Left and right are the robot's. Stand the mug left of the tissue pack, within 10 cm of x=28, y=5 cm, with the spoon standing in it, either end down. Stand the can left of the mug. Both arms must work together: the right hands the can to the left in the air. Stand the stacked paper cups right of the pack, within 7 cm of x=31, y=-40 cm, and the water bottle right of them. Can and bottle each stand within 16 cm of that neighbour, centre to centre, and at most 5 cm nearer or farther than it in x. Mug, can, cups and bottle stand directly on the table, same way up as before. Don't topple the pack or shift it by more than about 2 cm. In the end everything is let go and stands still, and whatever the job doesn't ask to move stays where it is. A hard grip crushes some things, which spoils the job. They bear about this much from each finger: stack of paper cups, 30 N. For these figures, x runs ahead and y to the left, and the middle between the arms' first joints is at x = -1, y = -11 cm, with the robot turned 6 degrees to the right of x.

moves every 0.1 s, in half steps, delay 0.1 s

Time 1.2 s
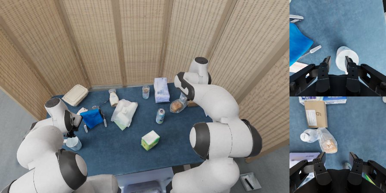C555 R582733425501600503506503400055e573632309 L394753357500600494483495402034e440626269

R532548658494498503500 L465522507496506504500
R524538623494498503500 L480510502496504504500
R517528592496496504500 L484506500
R509518555496496504500 L486506499
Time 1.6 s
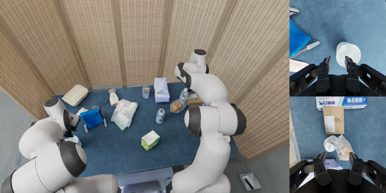C555 R586738443502600502505502400055e573641326 L392755358500600493482493402034e438626275

R501508530496496504500 L486508497
R499504512495498506500 L488508497
R498502504495498506500 L488508499
R498504502495498506500 L492506499
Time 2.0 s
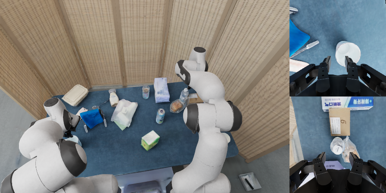C555 R587739448502600501506501400055e574645332 L391755357499600493481493402034e438626275

R498508502496498504500 L496504502
R500508504
R502508504
R500506504
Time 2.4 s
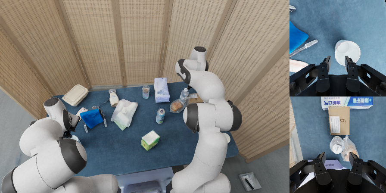C555 R587740448500600500506500400055e574645332 L390756357498600491481491402034e438626277

hold
hold
hold
R498496498
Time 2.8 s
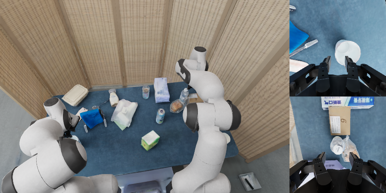C555 R587740448500600499507499400055e574646333 L390756357498600492481491402034e438626277

hold
hold
hold
hold
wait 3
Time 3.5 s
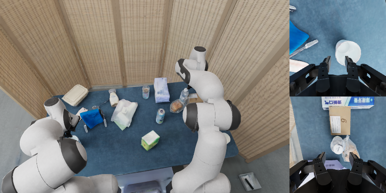C555 R587740448500600499507499400055e574646333 L390756358498600492481491402034e438626277

R500524496 L502520500
R501548494 L502544502
R501566494 L502572500
R502578500 L502596498
R502572504 L502596498
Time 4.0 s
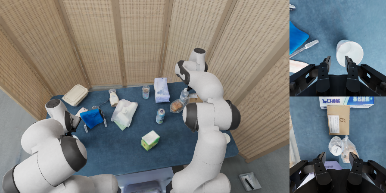C555 R587745447500600498507498400055e574647334 L390760358497600493480493402034e437627280

R499562506 L500588500
R499544506 L500570504
R499530506 L501554506
R499516508 L503538508
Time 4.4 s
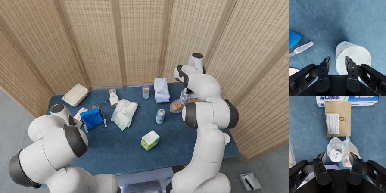C555 R587753447501600498506498400055e574649336 L390773357497600492480491402034e435629290

R499508508 L503526508
R499504508 L503514508
R499502506 L503506508
R499502506506498501460 L503502508502498496467
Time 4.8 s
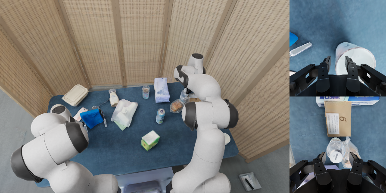C555 R587754447501600498506498400055e574649337 L390775357497600491480491402034e435629293

R499502506506498501460 L503502508502498496467
R499504506504498502460 L503502508502498496468
R498504504504500502462 L503502508502498496483
R498504504504500502472 L503502508500498496495
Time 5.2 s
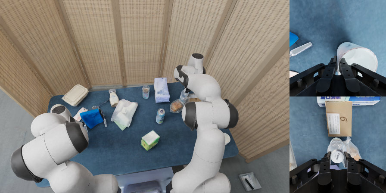C555 R587753447501600498507498400028e574649337 L390775357497600492480491402005e435629293

R500504504504500500472 L503502508500500496495
R500498502502500500472 L501498506500500498495
R500494500 L502492504
R500476500 L502470502
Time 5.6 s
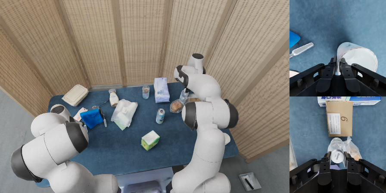C555 R587753448500600499507499400028e574649337 L390774357498600493480493402005e435629293

R500460500 L502448502
R500436500 L504416500
R500414500 L504390496
R498412498 L505392492
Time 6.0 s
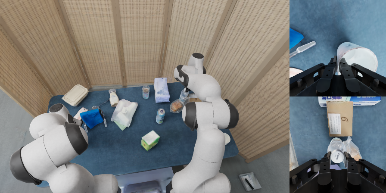C555 R587751448500600500507500400028e574648336 L389768359500600492480492402005e436628289

R500416496 L505404488
R500438496 L504436484
R501458494 L502464482
R502472496 L500484480495498506495
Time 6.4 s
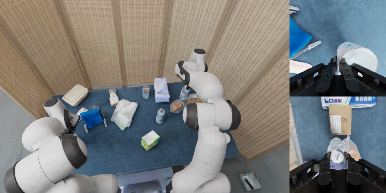C555 R587743448500600501507501400028e574646333 L390758360501600494479495402005e437627280

R502478496 L498492480495498506495
R502478496 L500494484496498504495
R502478496 L501492488
R502478498 L503492492
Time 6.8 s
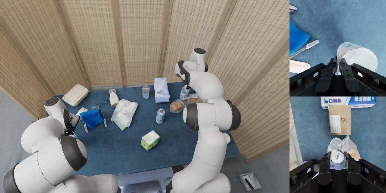C555 R587742448500600500507500400028e574646333 L390757358499600491480491402005e438626278

R502480498 L502494496
R504486498 L502496498
R504494498
R504500498
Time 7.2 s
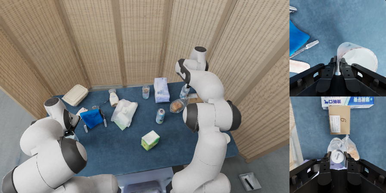C555 R587740448500600500507500400028e574645333 L390756358499600492480492402005e438626277

R502504498
R502504498 L496502500
R500504500 L496502500
R500504500 L496502500
R500504500
R500504500
R500504500
R500504500
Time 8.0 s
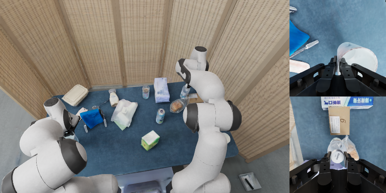C555 R587740448500600500507499400028e574645333 L390756358499600492480492402005e438626277

R498504500
hold
hold
hold
hold
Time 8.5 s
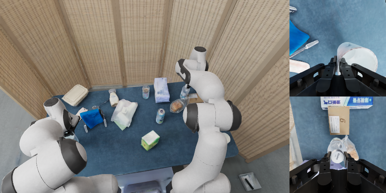C555 R587740447500600499507499400028e574645333 L390756358499600492480492402005e438626277

hold
R502476502 L524506500500502500495
R502450500 L551510497500506500495
R504420482 L603518494500512500495
R506394464 L648520491502516500495
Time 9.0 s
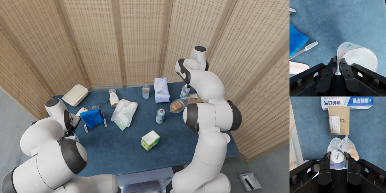C555 R587737448501600500507500400028e574644331 L394758357499600490478490403005e439626276

R509406414 L682518488504522500495
R513426371 L699514484506526501495
R515468327 L701512480508528501495
R516498297 L697512480510528501495
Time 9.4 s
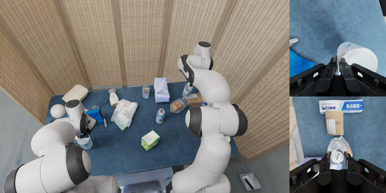C555 R589726440501600500506500400028e574638322 L417762356498599489466488406005e441626273

R518522285 L691516479508524499495
R518532283 L687518479508522497495
R517538287506496503490 L667522483507516495495
R517540293506496503490 L644526486505512494495
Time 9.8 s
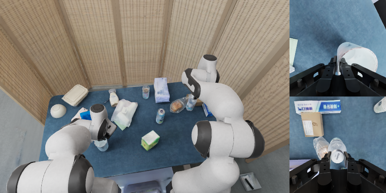C555 R592729412502600497505497400028e574629301 L445765353494599491452489413005e444626270

R516546301508494503490 L600532490505506494495
R515550309508494505490 L565542494
R510560342508494505490 L534548499501496494495
R507566374508494505490 L520552500498494496495
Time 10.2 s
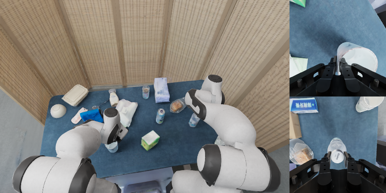C555 R595739380501600496504496400028e574626278 L460769351494600494446491416005e446626272

R501566426508494503490 L516542502498494496495
R500562462508494503490 L516528502500494496495
R501550488506496503490 L514516503500494496495
R504540500504496502490 L514508505502494496495
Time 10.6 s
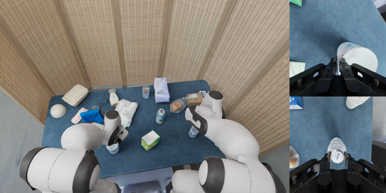C555 R595748371501600498505498400028e574626271 L460773351494600493446491416005e447626277

R507526507 L514506505502494496533
R509516509 L514506505502494496533
R509510509 L512506503500494496533
R509506509 L508508501500496498521
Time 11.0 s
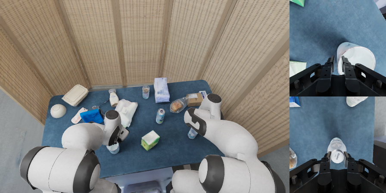C555 R595752370501600499505499400028e574626272 L461773352495600494447492415029e448626278

R509506509502496502527 L504486500498498500510
R509506509502496502527 L502462500
R507506509502498502527 L500430502
R503506506500498502519 L498402500
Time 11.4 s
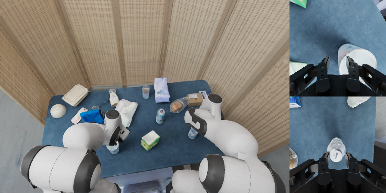C555 R596752371501600501506500400048e574626273 L462772352496600492448491415038e447626276

R500482502498498502507 L498398498
R496456502 L497406494
R494440499 L497434488
R492430495 L495458485
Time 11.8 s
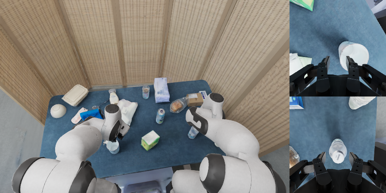C555 R597750372501600500507500400055e574626272 L462762353495600492449491414038e446626269

R491444489 L497476486
R487460485 L498486484
R486476480 L498488484
R486484479 L498488484
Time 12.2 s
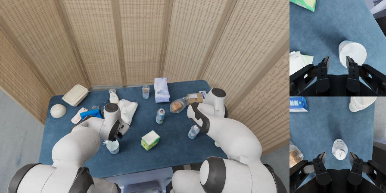C555 R598744374501600500507500400055e574626270 L462759353495600493449491414038e445626265

R486486479 L497488486
R486486480 L499488490
R488486483 L499490492
R489490487 L498494496
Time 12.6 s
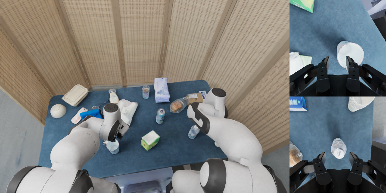C555 R597743372500600499507499400055e574627269 L462758352495600492449491415038e445626263

R493496489
R495500493
R496504498 L500504502
R498504502 L502504502
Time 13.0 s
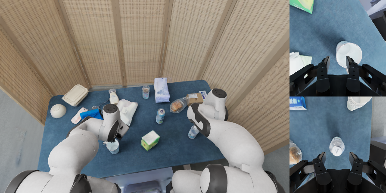C555 R596742371500600500508500400055e574627266 L461757351496600493448492415038e445627260

R500504504 L502504504
R502502504 L500504504
R502502504 L500504504
R502502504 L500504504
R502502504 L500504504
R502502504 L500504504
R502502504 L500504504
R502502504 L500504504
R504502504 L500504504
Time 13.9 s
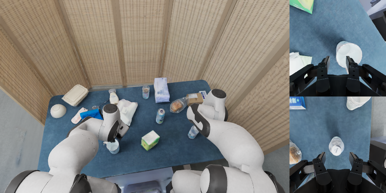C555 R595742370500600500507500400055e574627265 L461757351496600493448492415038e445627261

R504502504 L502502504
R504502504 L502502504
R504502504 L501500506
R504502504 L502500504
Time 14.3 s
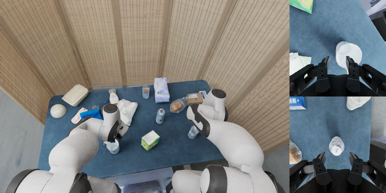C555 R595742371500600500507500400055e574627265 L461758351496600492448491415038e445626261

R502502502
R502502502
R502502502
hold
hold
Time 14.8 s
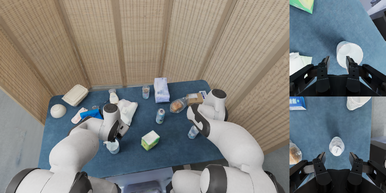C555 R596742371500600500507500400055e574627266 L462758352496600493448491415038e445626262

hold
hold
hold
hold
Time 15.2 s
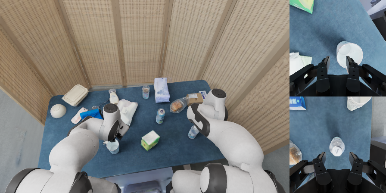C555 R596742371500600500507500400055e574627266 L462758352496600493448491415038e445626262

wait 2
R523506494500500500477 L490496523502494498492
R547512491498500500477 L479494548502486496492
R594522481494500499479 L460490595503470492492
R635534475490498501494 L444490633503456490500
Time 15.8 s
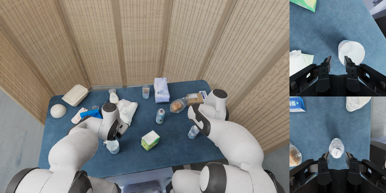C555 R600743370500600499505499400032e574627268 L460756356498600495452495412030e445626266

R668540471488496499500 L429494664503440488500
R684546470484496496500 L424500679501430486500
R667544475484494496500 L423506683500424484500
R647540479486494495500 L427508684500420484500
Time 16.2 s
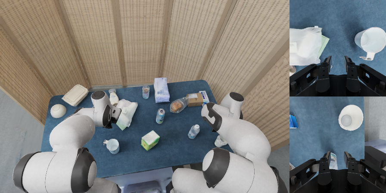C555 R624748365498600494504494400032e577626277 L450754380508600499481501402030e445627281

R612530487488492495500 L429508684502418482500
R583522490490492495500 L431508684504416482500
R551510493494492495500 L431512684504418482500
R529502495496492496500 L431514684504418480500
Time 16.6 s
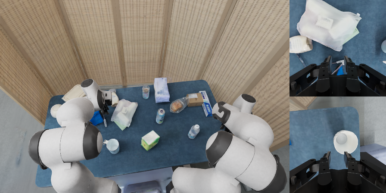C555 R637753364499599489504490401032e581627286 L439755406517598507523503403030e445632302

R517498496498492496500 L433526682504424480500
R511494493498492496500 L434538680504426482500
R511494493498494496500 L444558655504438484500
R511496493498494498500 L455570632503448486500
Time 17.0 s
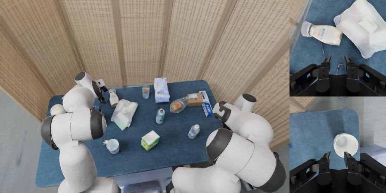C555 R638753364500599489505489401032e582627288 L429760430520596517558502418030e443641319

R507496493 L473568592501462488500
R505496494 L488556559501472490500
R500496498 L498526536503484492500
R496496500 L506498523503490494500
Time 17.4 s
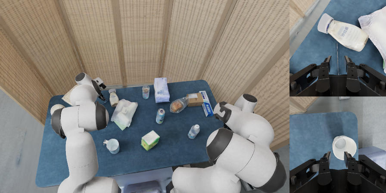C555 R640753363501599488506488401032e582627288 L425773439520596520569501428030e442651331

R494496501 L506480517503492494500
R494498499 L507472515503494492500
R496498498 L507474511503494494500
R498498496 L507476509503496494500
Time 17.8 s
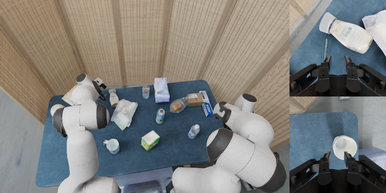C555 R640753363501599488507488401032e582627288 L425773441520596521570501429030e442652332

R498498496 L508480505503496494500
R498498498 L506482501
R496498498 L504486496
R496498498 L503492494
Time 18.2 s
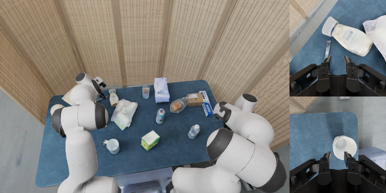C555 R640753363501599488507488401032e582627288 L425771442521595523571501430030e441652332

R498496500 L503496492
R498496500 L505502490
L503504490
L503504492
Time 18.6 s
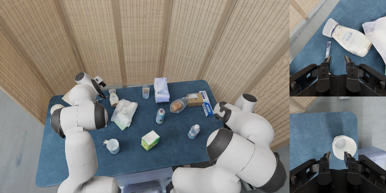C555 R640753363501599488507488401032e582627288 L425770442522595523571500430030e441652331

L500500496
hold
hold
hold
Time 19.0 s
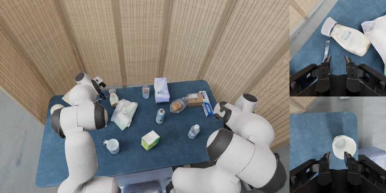C555 R640752363500599488507488401032e582627287 L426771441522595522571500430030e441651331

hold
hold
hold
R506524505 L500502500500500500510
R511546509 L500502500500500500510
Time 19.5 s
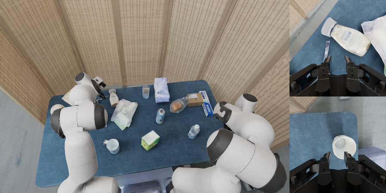C555 R640752363500599488507488401032e582627287 L426770441522595522571500430031e441651331

R511574509 L490520517495504506509
R511600509 L480536536491510509500
R509608507 L468566559486516517500
R509602507 L454596582481522524500
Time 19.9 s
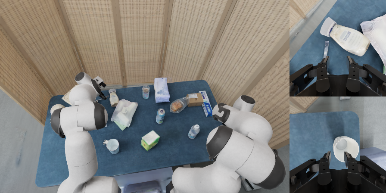C555 R640760363501599488506488401032e583628292 L425772442522596519569499428040e441655334

R511584507 L458610576484516522500
R511568509 L468612561488512519500
R509552509 L480598542492506515500
R507542511 L483576526495504512500
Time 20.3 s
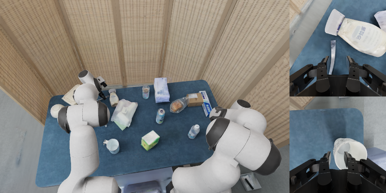C555 R640768363501599487506487401032e585629300 L422785449518598512565498424040e440665341

R507530511 L484546520497504512500
R507522511 L484526520499502510500
R507518511504498500478 L484514520501502510500
R507518511504498500478 L484512517501502510500
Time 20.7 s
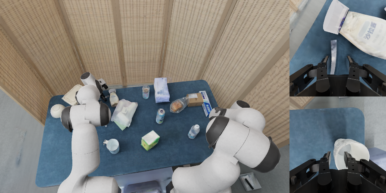C555 R640769363501599487506487401030e585630301 L422790450518598511564497423040e440670344

R505518511504498500480 L484512515499502510500
R505518509502498500495 L484512515499502510500
R505518509 L484512515499502510500
R503518506 L484512515499502510500
